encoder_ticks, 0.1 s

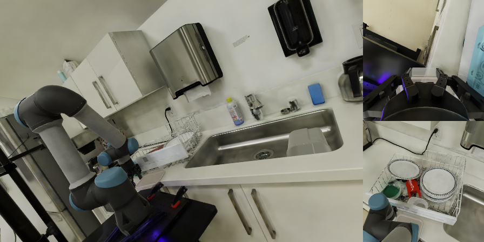R joints -146 -88 147 -150 -90 -80, 185 289 158, 0 0 -100, 91 42 0, 67. Camera -191 -807 572, 63 76 -18, 63 -63 -45
391,1052,3726,344,1024,1134,67

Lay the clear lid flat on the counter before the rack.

391,1052,3726,343,1024,1133,32
